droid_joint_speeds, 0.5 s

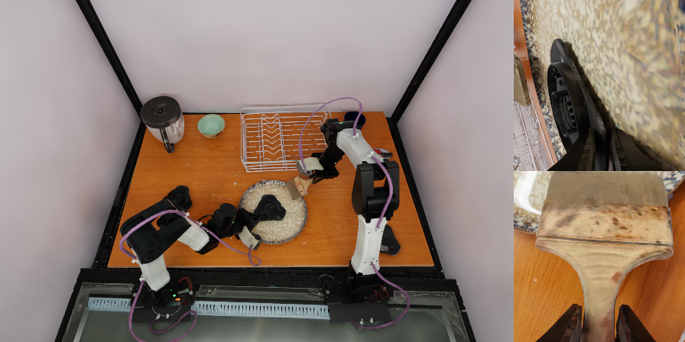R joints 4 119 97 -74 -19 -103, 370 -210 85, -12 32 -94, 95 31 -2, 18. L joints -47 103 24 48 9 96, 247 1 19, 46 -73 -51, -27 44 -86, 9. Camera -155 -12 967, 54 1 -84, -1 -100 -2

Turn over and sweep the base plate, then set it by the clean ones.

[-0.02, 0.01, 0.03, -0.02, 0.01, -0.02, 1.00, 0.00, 0.00, 0.00, 0.00, 0.00, 0.00, 0.93]
